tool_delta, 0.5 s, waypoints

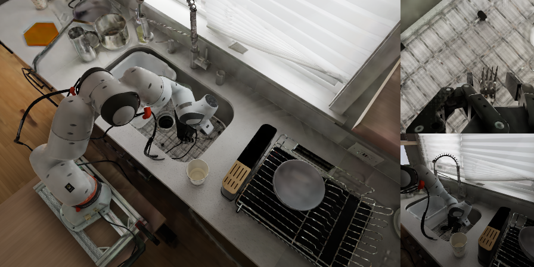R -89 1220 589, -41 91 -8, -15 2 99, 46. Camera 1042, 0 89 45, 100 0 0

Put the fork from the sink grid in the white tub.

R500504517498499500496
